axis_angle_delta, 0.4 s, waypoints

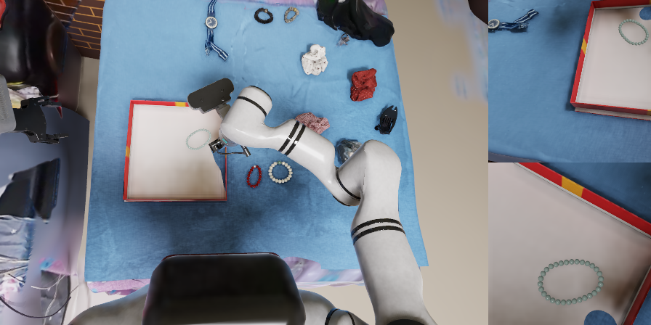R 366 -43 70, 11 7 -99, 50 -87 -1, 0. L 389 327 172, 31 -41 -86, -95 -19 -25, 63. Camera 149 5 861, 21 -12 -97, -2 -99 12

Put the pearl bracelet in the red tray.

right position: -5.4 -15.1 -0.5; rotation: -0.33 0.56 -0.76 10.5
left position: 0.0 0.0 0.0; rotation: 0.53 -0.23 -0.82 0.1; gripper: 6.4
